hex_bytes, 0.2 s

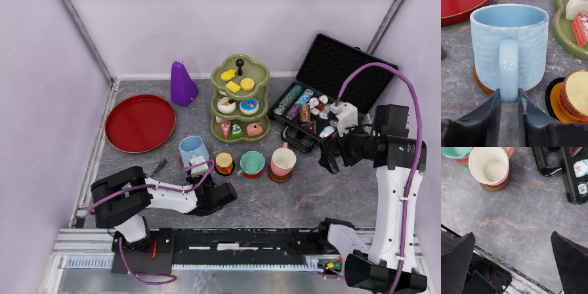R 297 683 360, -35 76 56, 84 -2 55, 86. L -111 875 408, -27 19 94, 95 -6 29, 16. Camera 954, -3 87 49, 100 3 0

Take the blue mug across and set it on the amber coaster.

8067FF8007FE7FB7F70008087FE8008087F97FBFFF
